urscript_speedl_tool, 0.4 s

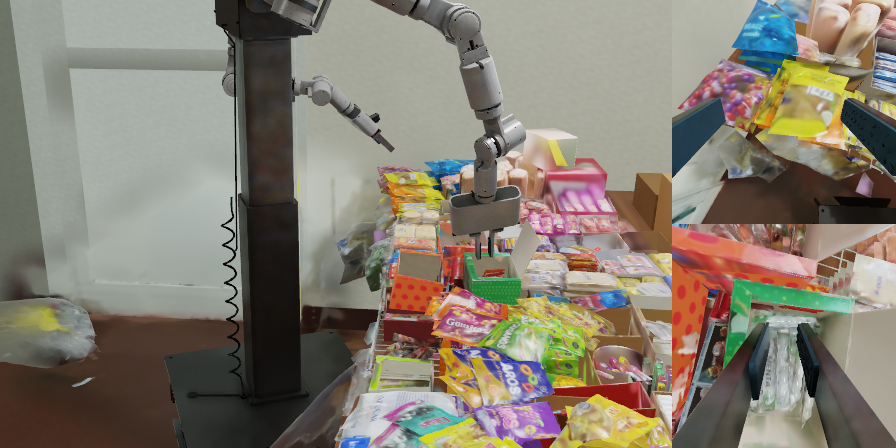R 361 731 1799, 12 92 38, 98 -16 9, 22. L 162 667 2613, 67 70 26, 34 3 -94, 94. Base. Camera 829, 0 34 94, 100 0 0

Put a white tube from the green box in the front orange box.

speedl(in_tool([-0.001, -0.002, 0.041, 0.00, 0.00, 0.00]), a=5) # right
rq_move(198) # right
speedl(in_tool([0.000, 0.000, 0.000, 0.00, 0.00, 0.00]), a=5) # left
rq_move(0) # left
set_base([0.000, 0.000, 0.000])
